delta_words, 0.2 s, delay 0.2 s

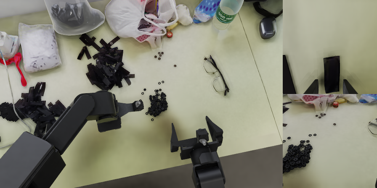R 145 848 148, -18 36 92, 98 -1 20, 99. L -96 911 176, 0 100 0, 21 0 -98, 26. Camera 926, 0 96 27, 100 0 0

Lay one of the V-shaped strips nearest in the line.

R left 12 away 10 tipnear 2 ccw 1 tipright 1 close 43 L left 15 up 46 near 10 tipaway 1 ccw 2 tipright 2
